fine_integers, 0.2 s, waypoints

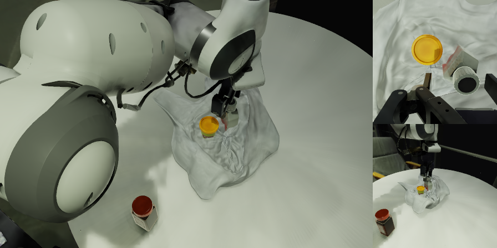R 716 61 111, -1 0 -100, 99 12 -1, 69. Camera 249 -186 873, 40 33 -85, 63 -78 0
71593,6071,11114,-20785,-23472,193,6858

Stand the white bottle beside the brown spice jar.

72350,6037,10397,-20836,-23536,93,6825
